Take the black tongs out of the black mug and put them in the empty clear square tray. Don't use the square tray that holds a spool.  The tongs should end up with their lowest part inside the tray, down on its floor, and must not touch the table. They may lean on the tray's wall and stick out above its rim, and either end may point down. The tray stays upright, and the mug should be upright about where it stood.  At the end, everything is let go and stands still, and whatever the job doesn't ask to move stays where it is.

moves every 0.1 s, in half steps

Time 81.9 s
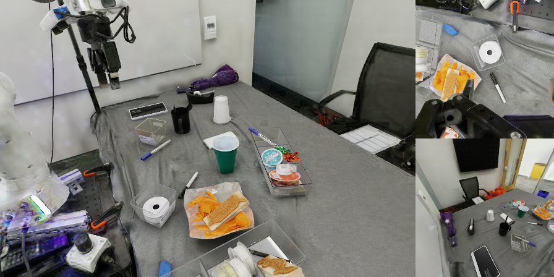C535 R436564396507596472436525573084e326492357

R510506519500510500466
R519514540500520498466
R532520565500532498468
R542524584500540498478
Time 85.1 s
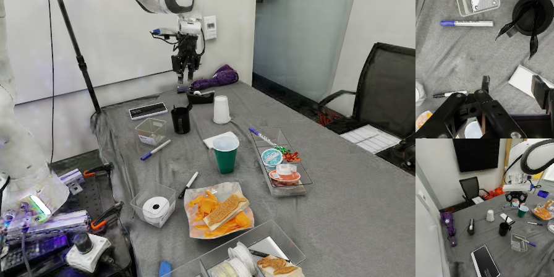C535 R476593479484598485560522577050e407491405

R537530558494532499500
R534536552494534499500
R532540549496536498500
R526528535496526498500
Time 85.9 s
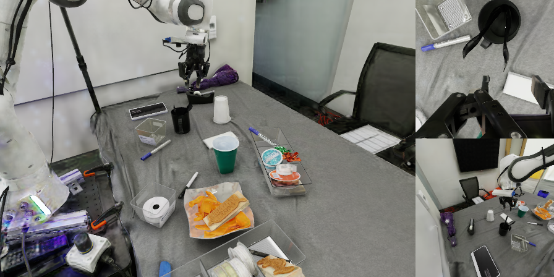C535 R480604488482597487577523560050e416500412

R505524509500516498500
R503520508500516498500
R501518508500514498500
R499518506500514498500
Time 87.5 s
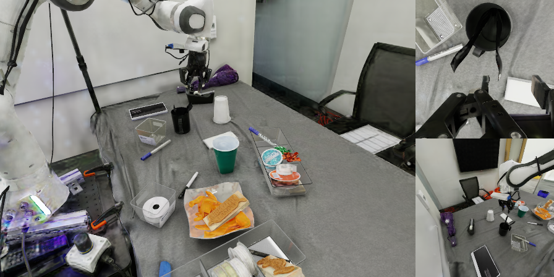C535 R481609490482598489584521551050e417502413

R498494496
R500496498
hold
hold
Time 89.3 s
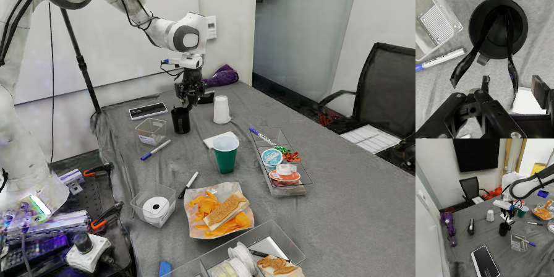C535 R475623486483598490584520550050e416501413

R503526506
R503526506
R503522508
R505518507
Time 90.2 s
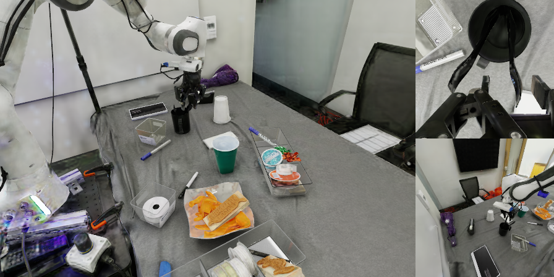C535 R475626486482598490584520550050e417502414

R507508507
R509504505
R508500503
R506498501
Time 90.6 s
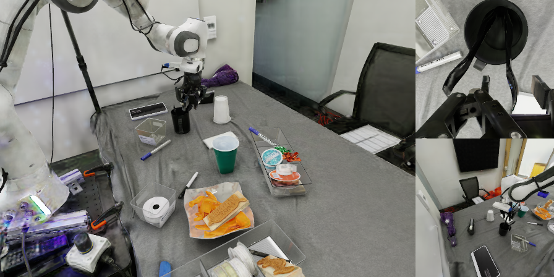C535 R475627487483598490584520551050e418503414

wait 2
R496498498
R496498496
R496498496
R496498496
R496498496
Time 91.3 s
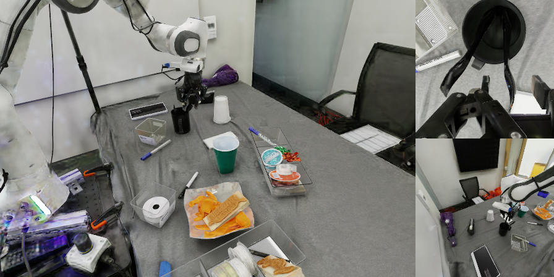C535 R476627487483598490584520551050e418504415

hold
hold
hold
hold
R500498500500500500460
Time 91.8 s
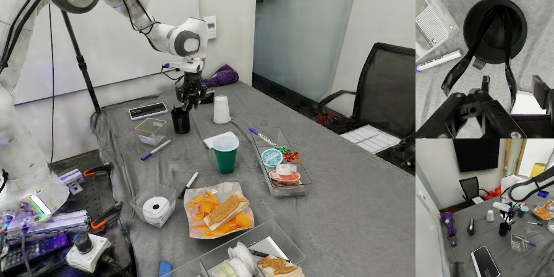C535 R476627487483598490584520551049e418504415

R500498500500500500460
R500498500500500500460
R500498500500500500462
R500498500500500500472
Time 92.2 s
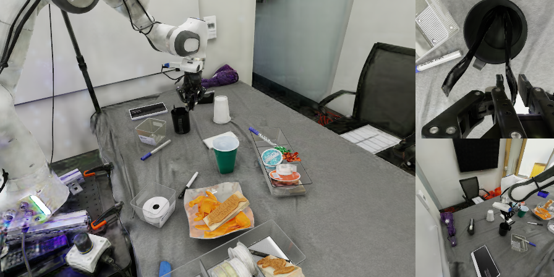C535 R475627487483598490584520551015e418504415

R500498500500500500481
R500498500500500500490
R500500500500500500493
R500500498500500500493
R500500498500500500493
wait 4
R503470492
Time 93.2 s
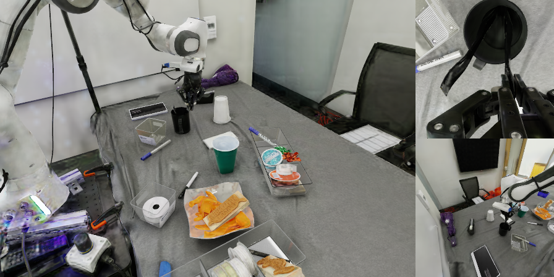C535 R475627487483598490584520551008e417503414

R508440485
R513400474
R515372470
R512356466
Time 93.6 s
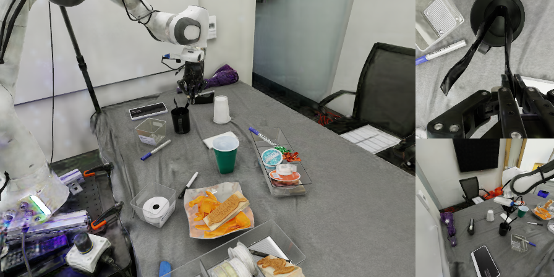C535 R478615484484598488585520549008e414499411

R506352467504496502493
R477372474509480505493
R450392482511466507493
R421434493511454509493
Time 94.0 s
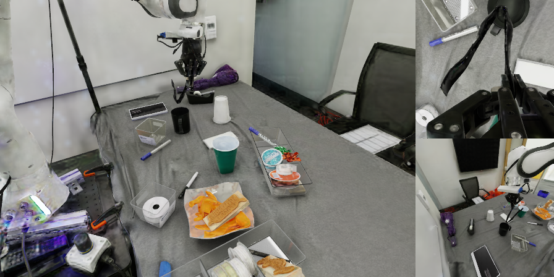C535 R478595480485598487580519557008e407492406

R401468497511448511493
R391496498511444511493
R391510498511444511493
R423510499511460507493
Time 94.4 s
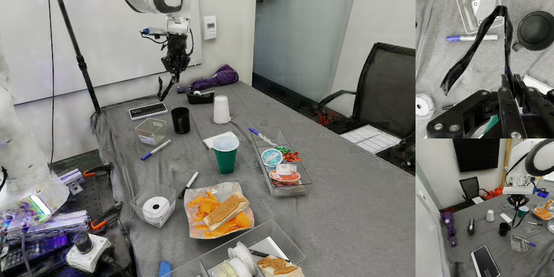C535 R464592480484598485561522576008e400487403

R432512502513462505493
R440512503515464504493
R440514505515464504493
R454510505513474505493
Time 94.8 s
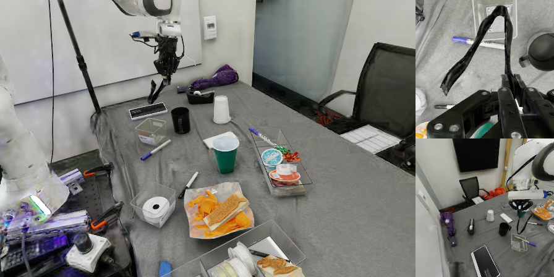C535 R456594479485598484547521586008e396485402

R464514506512478503493
R473518507512482503493
R477522509512482503493
R477522509510484503493
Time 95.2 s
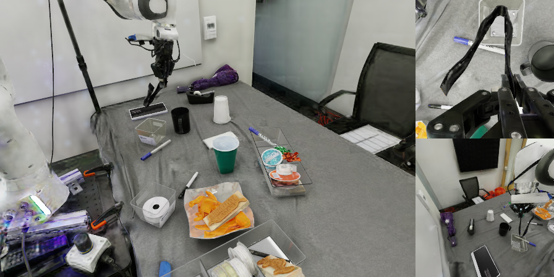C535 R452596479486598484540520590008e394484401

R479520510510486503493
R481518510510486503493
R481516510510486503493
R483516510510486503493
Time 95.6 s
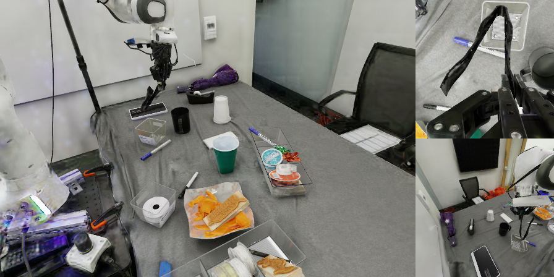C535 R450599479486598484534520592008e394484401

R487512512510490501493
R489506511510494501493
R491502511510496501493
R493500511508496501493
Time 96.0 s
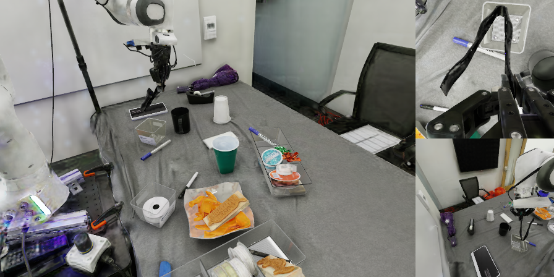C535 R449600479486598484532519593008e394484401

R493500509508496501493
R493500509508496501493
R493500507508498501493
R496498502
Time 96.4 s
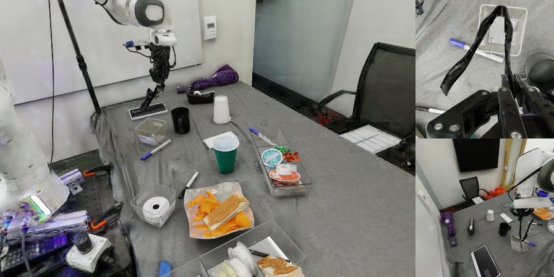C535 R449600481486598487531517594008e393484401

hold
hold
hold
hold
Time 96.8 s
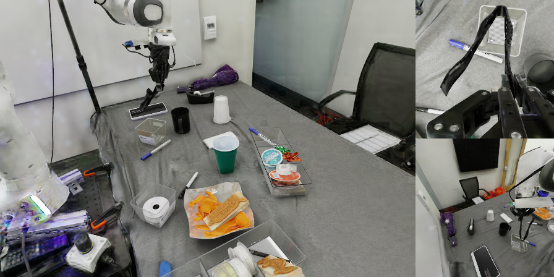C535 R449600480486598488531516594008e392483400

hold
hold
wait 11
R506532499500498500493
R510560497500494500493
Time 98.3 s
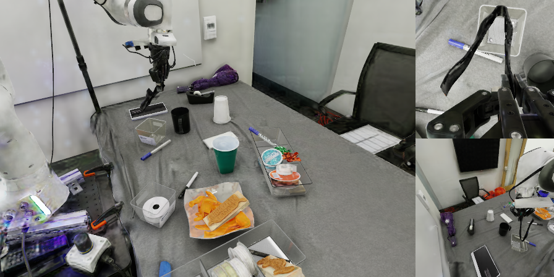C535 R449601480486598489531515594008e393484401

R512588497502492500493
R511606493500492500493
R513596492500492498493
R509592495498492498493
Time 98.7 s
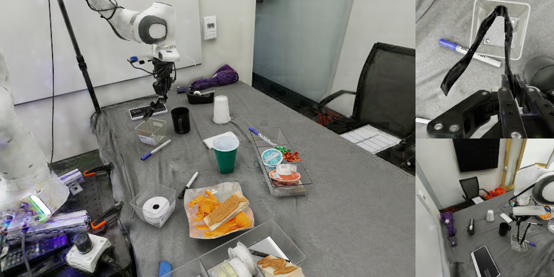C535 R450615480484598490529514595008e399487404

R506584497498494498493
R504576500498494496493
R504554500498494496493
R504546500498496496493
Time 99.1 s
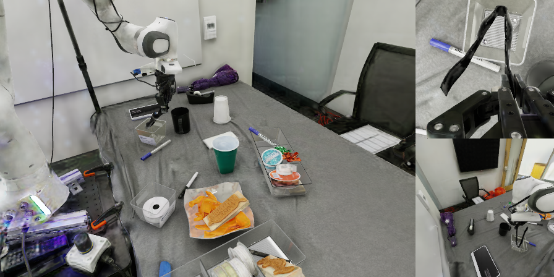C535 R449625480484598490527514595008e404490407

R504538500
R504536500
R504532498497498494493
R504528498497498494493
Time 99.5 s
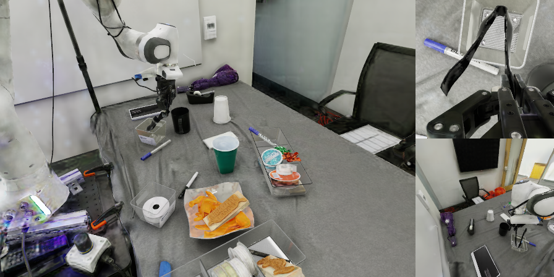C535 R449630480484598490526514595008e406492409

R504526498
R502524498
R502524498
R502522498
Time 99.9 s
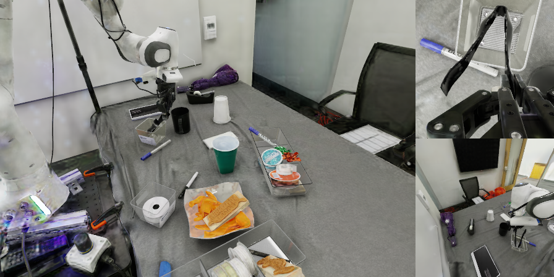C535 R449633480484598490526514596008e407493410

R504520498
R504514498
R504510498
R504506498
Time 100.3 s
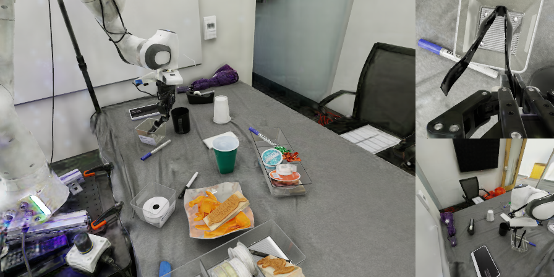C535 R449634480484598490526514596008e408494410

R506504497
R504504498
hold
hold
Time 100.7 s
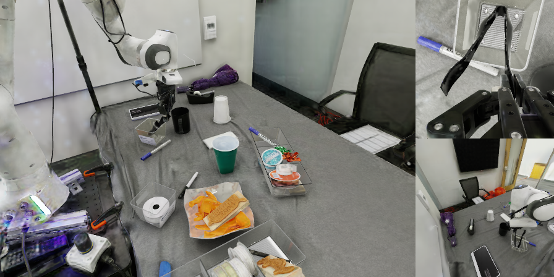C535 R449635480486598489526514595008e408494410

hold
hold
hold
hold
R500500500500500500526
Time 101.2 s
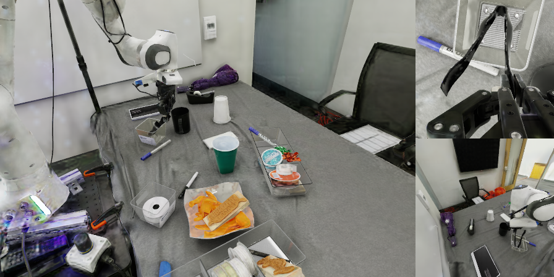C535 R450635480486598489526514595008e408494410

R500500500500500500526
R500500500500500500525
R500500500500500500516
R500500500500500500507
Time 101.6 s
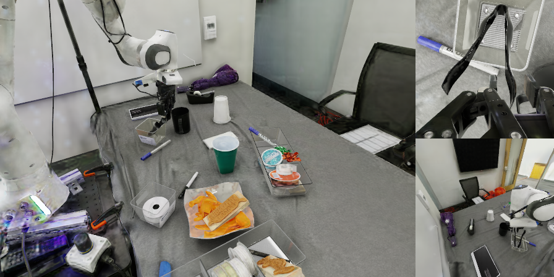C535 R450635480486598489526514595034e408494410

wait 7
R502474502
R507448505
R511416509500500500540
R511386511498500502540
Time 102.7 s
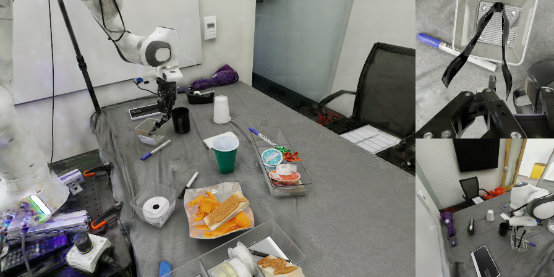C535 R452631481488599489527514595041e406493409

R509364511498500504540
R506352513501500506539
R497388510501498506531
R491428505501498508522
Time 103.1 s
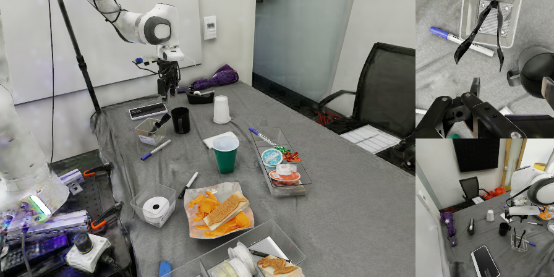C535 R455613483490599488528514595076e401488406

R484466502501496508513
R482486500501496510500
R482490500501496510500
R482490502501498510500
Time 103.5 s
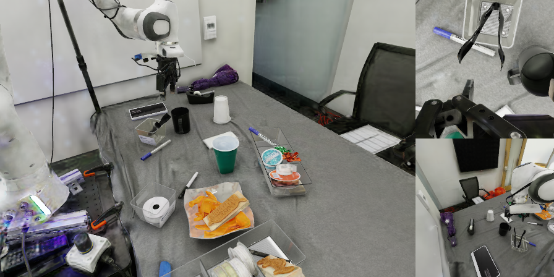C535 R454612482488599488527515595085e399487405

R486490502501498508500
R494490503
R500492500
R502494500
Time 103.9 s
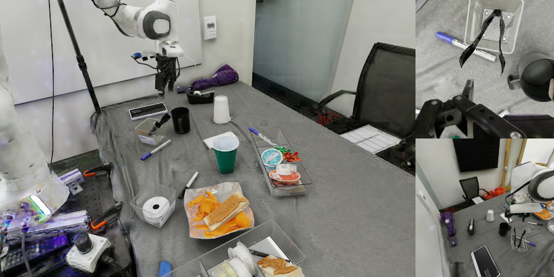C535 R453610483486598488526515595085e400487405

hold
hold
hold
hold
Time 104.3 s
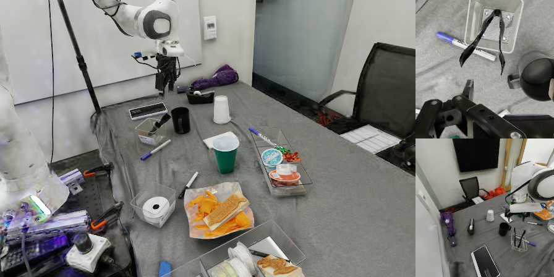C535 R453610483486598488526515595085e400487405

hold
hold
hold
hold
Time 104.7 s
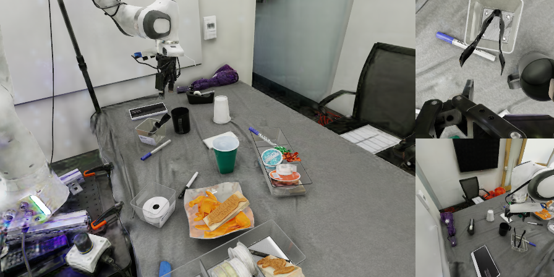C535 R453610483486598488526515595085e400487405

hold
hold
hold
hold
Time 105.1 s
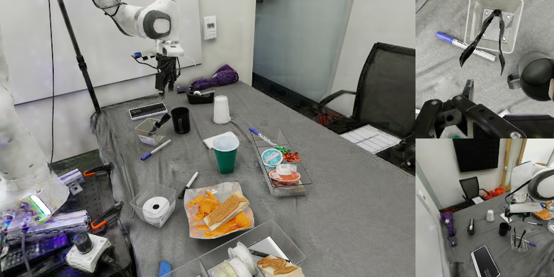C535 R453610483486598488526515595085e400487405

hold
hold
hold
hold
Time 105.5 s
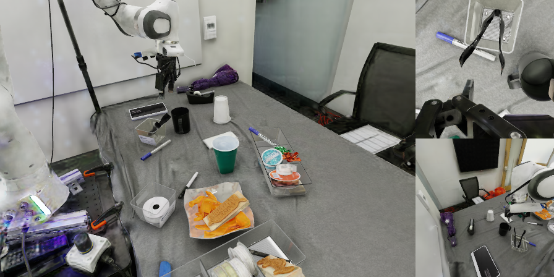C535 R453610483486598488526515595085e400487405

done
